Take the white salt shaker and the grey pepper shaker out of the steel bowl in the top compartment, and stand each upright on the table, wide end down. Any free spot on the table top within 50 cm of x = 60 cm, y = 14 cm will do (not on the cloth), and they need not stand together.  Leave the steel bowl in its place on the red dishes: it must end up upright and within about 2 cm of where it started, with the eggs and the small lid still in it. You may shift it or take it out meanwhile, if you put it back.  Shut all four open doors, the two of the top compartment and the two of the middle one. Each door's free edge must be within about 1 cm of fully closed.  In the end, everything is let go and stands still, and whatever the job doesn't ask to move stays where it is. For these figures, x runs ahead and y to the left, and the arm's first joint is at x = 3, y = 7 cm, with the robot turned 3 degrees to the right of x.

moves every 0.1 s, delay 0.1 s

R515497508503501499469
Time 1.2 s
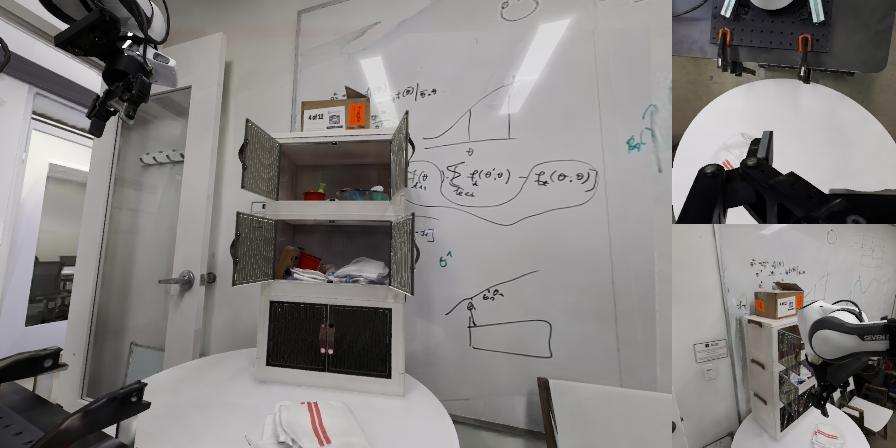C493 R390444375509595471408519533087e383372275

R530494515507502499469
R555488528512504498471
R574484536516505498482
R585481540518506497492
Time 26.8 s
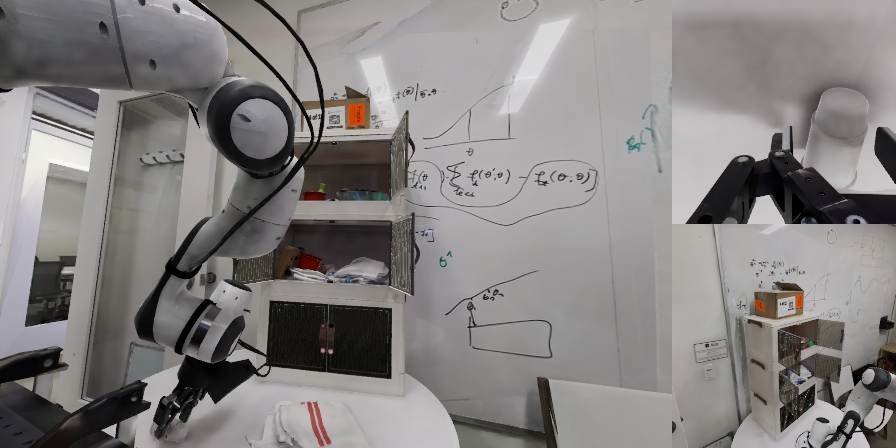C493 R409597412460591509476499403062e462450345

R499504501
hold
hold
R501498501
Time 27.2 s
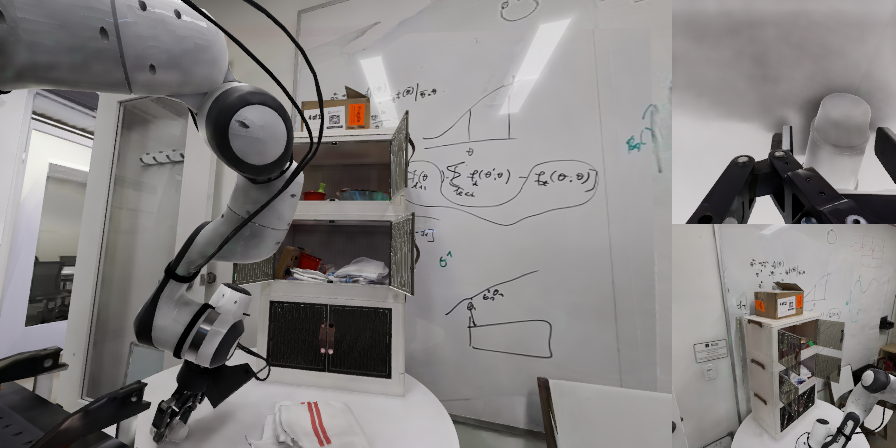C493 R408599412460591509476499403062e462452345

R501498500
R500498500
R500498500
R500498500
R500498500
R500498500
R500498500
R500498500501500500460
R500498500500500500460
R500498499500500500460
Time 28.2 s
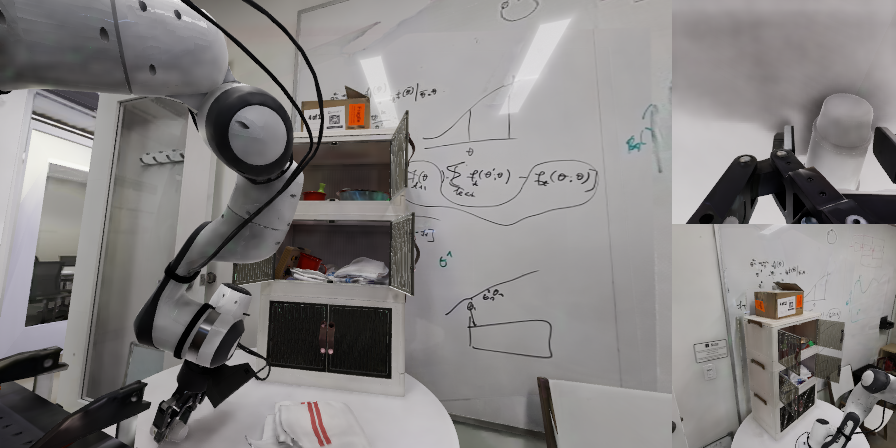C493 R409599413460591509476499403054e462452345

R500498499500501500460
R500498499500501500461
R500498499500501500461
R500499498500500500461
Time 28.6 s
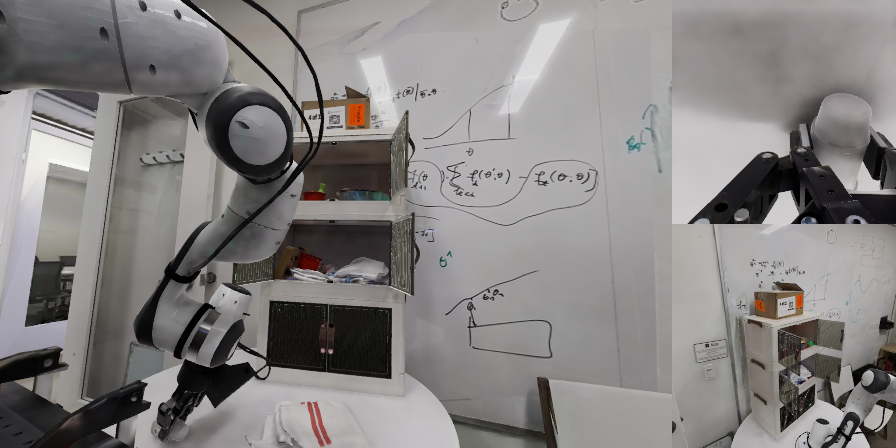C493 R409599413460591510476500403039e462451345

R500499498
R501499498
R501499498
R502499499
R502490499498501494490
R502481499497501488490
R509475493492502480490
R515471487488503473490
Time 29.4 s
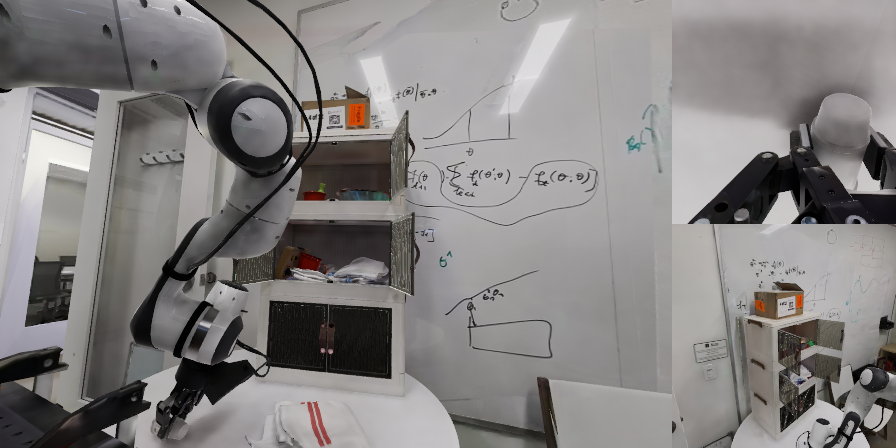C493 R409597412464593509474500403039e459447348

R525474481485506470490
R533477476484509469490
R538483470483511470490
R542489463482512470490
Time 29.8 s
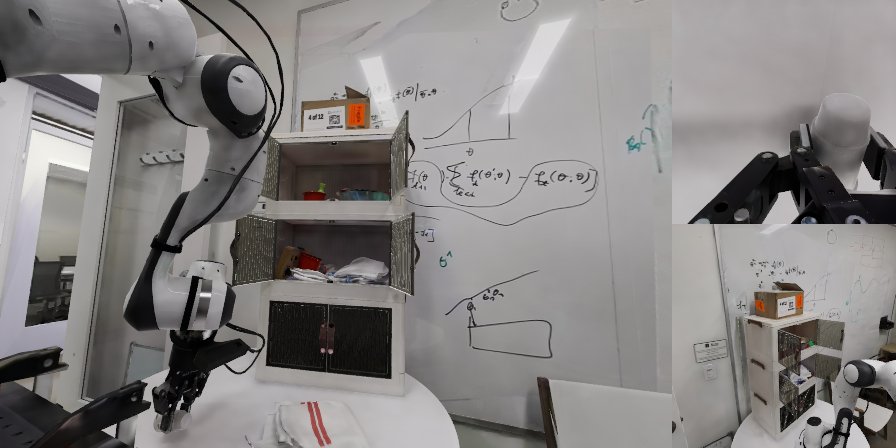C493 R415591407490599498467494406039e441430362

R542493459481512471490
R541495459481512472490
R538496460481513472490
R536496461481513472490
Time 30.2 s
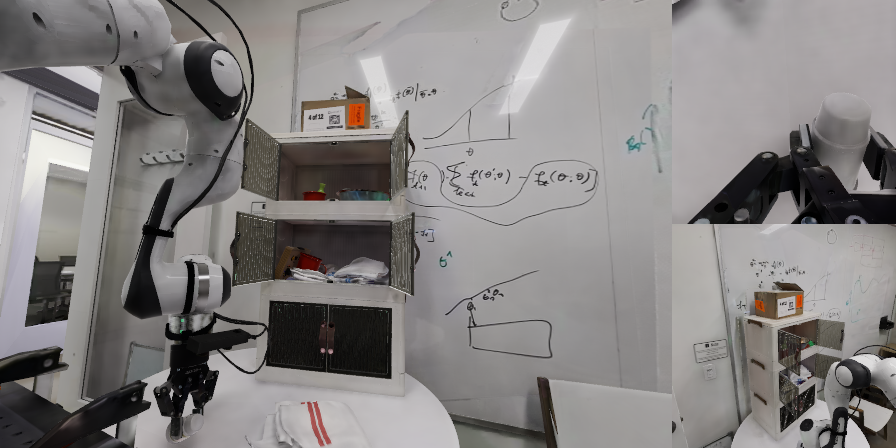C493 R428589396517596480454490412039e428422367

R535496462481513472490
R534497465481513472490
R533499466481513473490
R532502466480513473490
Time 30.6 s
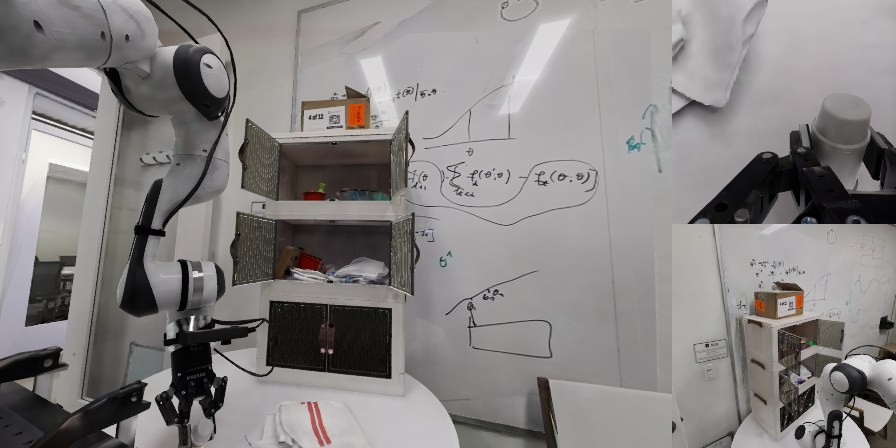C493 R439585384539583461440490421039e420422370

R532507465480513473490
R531510465480514473490
R529514466480513474490
R527516467480513474490
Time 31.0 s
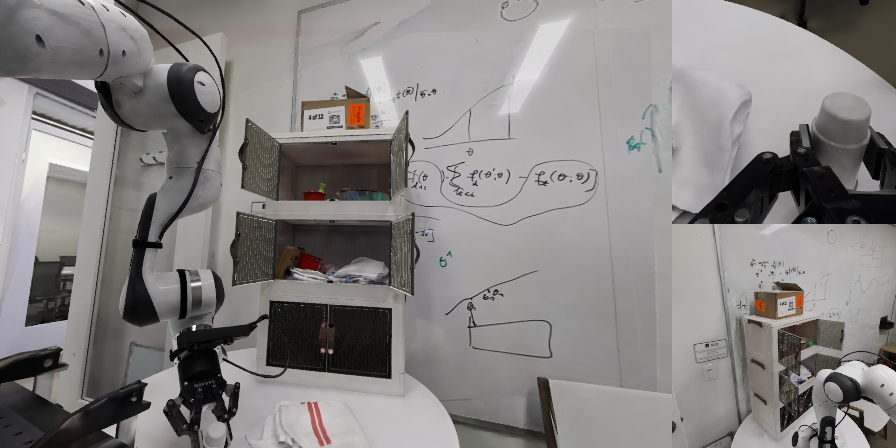C493 R451582373552562442428496431039e414429373

R516525477483509480490
R506534486485506485490
R497536493488504490490
R493533496490503493490
